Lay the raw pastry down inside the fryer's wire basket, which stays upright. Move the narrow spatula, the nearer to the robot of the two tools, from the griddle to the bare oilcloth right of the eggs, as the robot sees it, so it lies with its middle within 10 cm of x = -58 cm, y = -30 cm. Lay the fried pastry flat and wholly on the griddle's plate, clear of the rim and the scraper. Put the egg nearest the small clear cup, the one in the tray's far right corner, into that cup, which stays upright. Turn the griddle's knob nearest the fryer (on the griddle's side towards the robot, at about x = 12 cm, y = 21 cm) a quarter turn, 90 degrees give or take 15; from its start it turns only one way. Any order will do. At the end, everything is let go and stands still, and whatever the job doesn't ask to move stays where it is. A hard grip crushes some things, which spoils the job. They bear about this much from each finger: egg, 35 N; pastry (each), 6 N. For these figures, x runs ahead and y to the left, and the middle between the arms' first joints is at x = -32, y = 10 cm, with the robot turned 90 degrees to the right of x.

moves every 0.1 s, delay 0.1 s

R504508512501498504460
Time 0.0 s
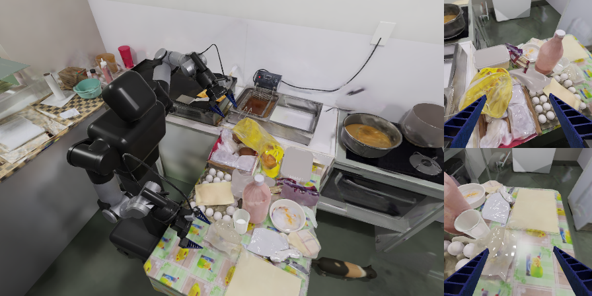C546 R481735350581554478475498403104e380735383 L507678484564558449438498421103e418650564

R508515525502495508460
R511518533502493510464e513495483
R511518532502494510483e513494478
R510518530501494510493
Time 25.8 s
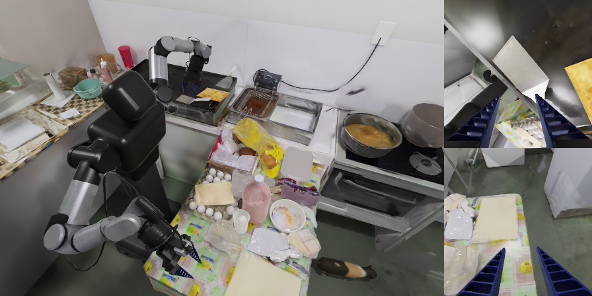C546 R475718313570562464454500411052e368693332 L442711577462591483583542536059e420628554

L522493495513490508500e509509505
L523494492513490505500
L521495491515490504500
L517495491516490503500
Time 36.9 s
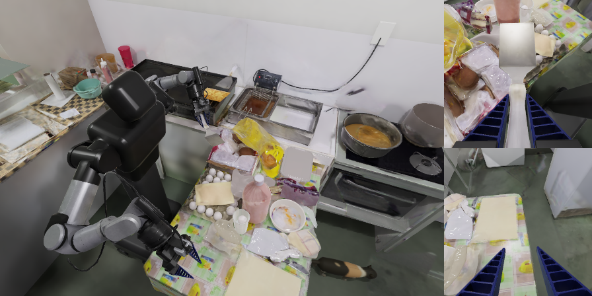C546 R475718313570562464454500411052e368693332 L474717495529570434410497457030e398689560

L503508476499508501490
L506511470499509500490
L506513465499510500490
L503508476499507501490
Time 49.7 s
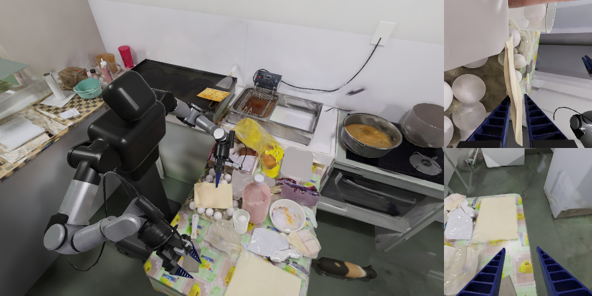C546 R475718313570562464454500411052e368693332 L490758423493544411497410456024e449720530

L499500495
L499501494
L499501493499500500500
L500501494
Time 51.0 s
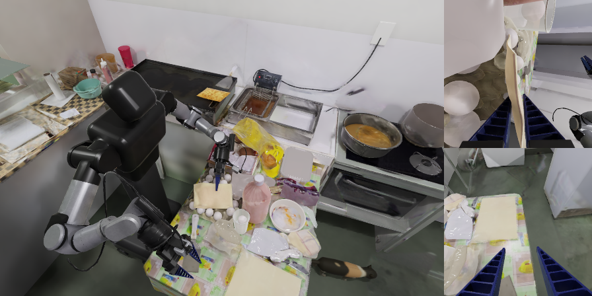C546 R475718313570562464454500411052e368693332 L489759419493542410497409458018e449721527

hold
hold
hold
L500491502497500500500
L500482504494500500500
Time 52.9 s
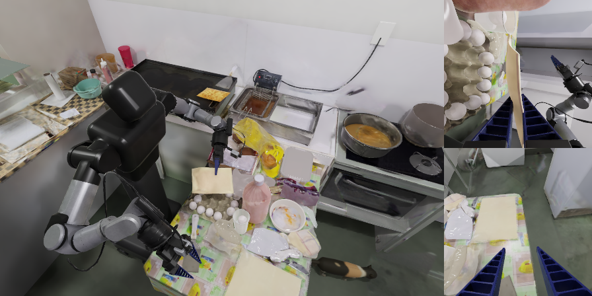C546 R475718313570562464454500411052e368693332 L489731427497533406501406467015e447714539

L507449527504494498500
L512454532503493498500
L515457535503492498500
L519463539502490499500
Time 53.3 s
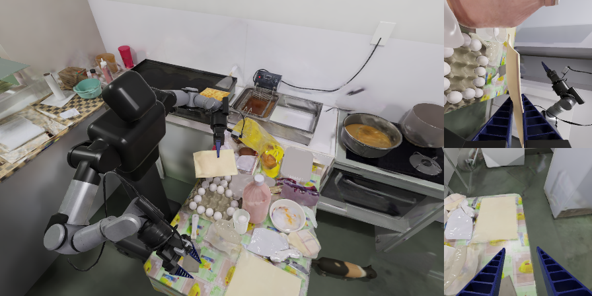C546 R475718313570562464454500411052e368693332 L493711439507538408503407462015e447701550

L522466541501490499500
L521475537501491500500
L520481533500491500500
L518485530500492500500
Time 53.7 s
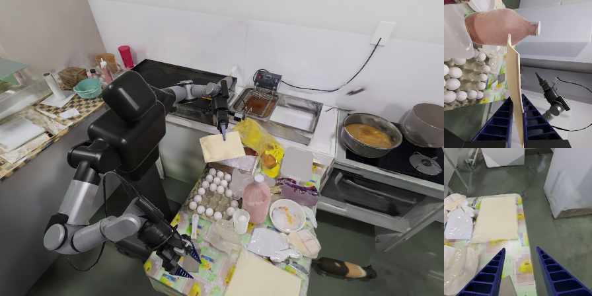C546 R475718313570562464454500411052e368693332 L500698454519539410508408462015e442694556

L512490520500495500500
L513491520499494500500
L516491526499493500500
L520489531499492500500
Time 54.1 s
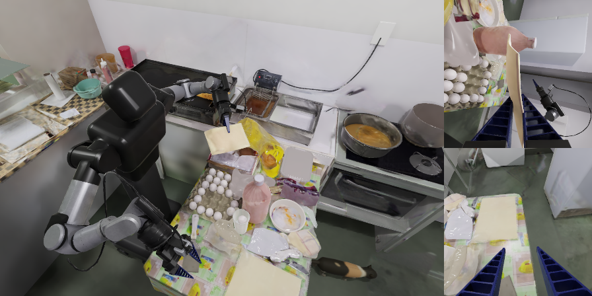C546 R475718313570562464454500411052e368693332 L506694464527538412511408463015e439693558

L514492520500495500500
L514493521500494499500
L516493527499493499500
L520492532499492500500
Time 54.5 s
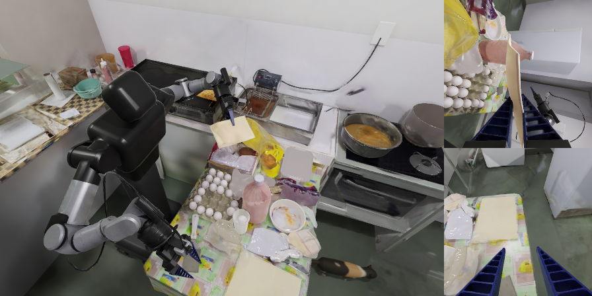C546 R475718313570562464454500411052e368693332 L512691473534538414514407465015e437692559

L514495521499495500500e496493504
L514495521500494500500e495493504
L517496528500492500500
L520494533499491499500
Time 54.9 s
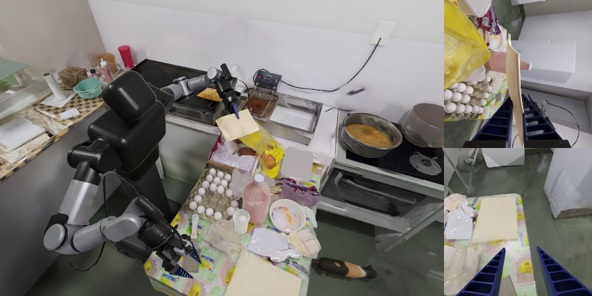C546 R475718313570562464454500411052e368693332 L519688485543537418517407468015e435691560

L513497522499495500500
L513498523500495500500
L515496528500493500500
L519495534500491499500
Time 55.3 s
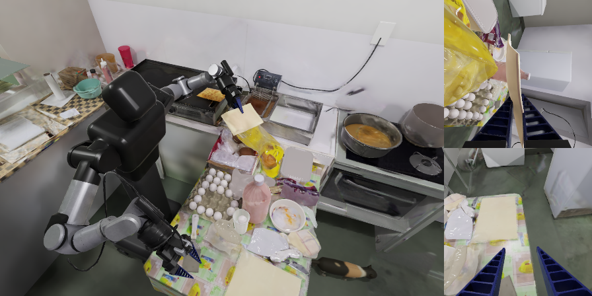C546 R475718313570562464454500411052e368693332 L524687494549536421519407470015e435690560

L512498522500494499500
L512498523500494500500
L514498529500493500500
L518498535500492500500
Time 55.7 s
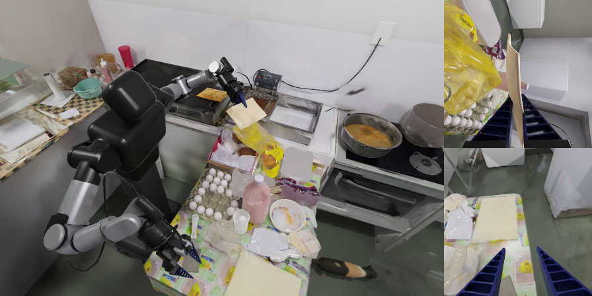C546 R475718313570562464454500411052e368693332 L531686506558535426522406473015e434689561

L511499523500495500500
L511499524500494500500
L513499530500493500500
L515499536500491500500
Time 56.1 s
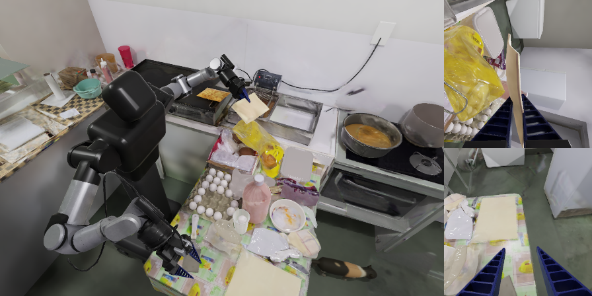C546 R475718313570562464454500411052e368693332 L535685515563535431524406475015e434688561

L510499523500494500500
L509501524501495500500
L512501531501493500500e499491503
L514501536501491500500e499490503
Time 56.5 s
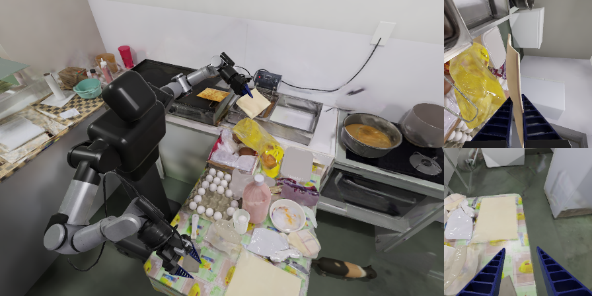C546 R475718313570562464454500411052e368693332 L540686528570536438527407477015e434686562

L509501524500494500500
L508502525501495500500
L509503531502493500500
L511504536502492500500
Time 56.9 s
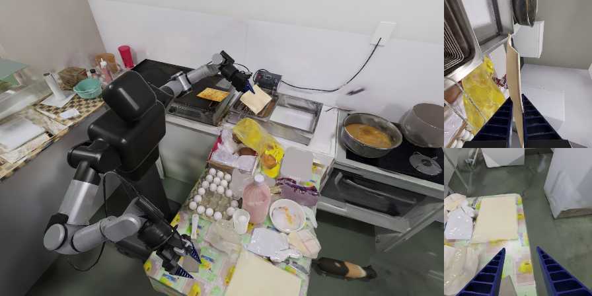C546 R475718313570562464454500411052e368693332 L543687538574536444529407478015e435684562

L507503524501495500500
L506505524501495500500
L507508530503494500500
L508510537503492501500
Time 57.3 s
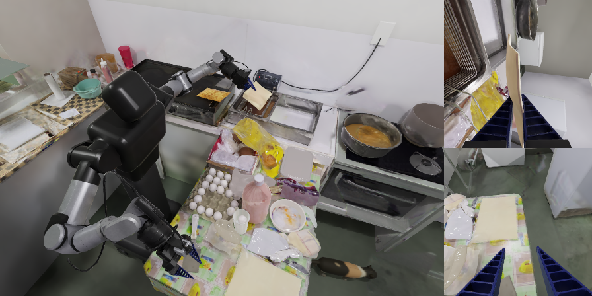C546 R475718313570562464454500411052e368693332 L547689551579538452531407478015e436682562

L506505524502495501500
L504508523503495500500
L504512527505495500500
L503515529505495501500
